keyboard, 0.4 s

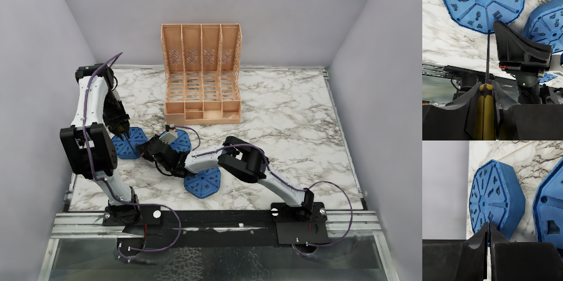R -253 923 474, -63 33 70, 52 85 6, 0. L -282 796 457, 8 99 -9, 90 -3 43, 17. Camera 967, 3 88 48, 100 -3 0

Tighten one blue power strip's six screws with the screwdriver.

L> d3 w5 i3 e51 l5 x17
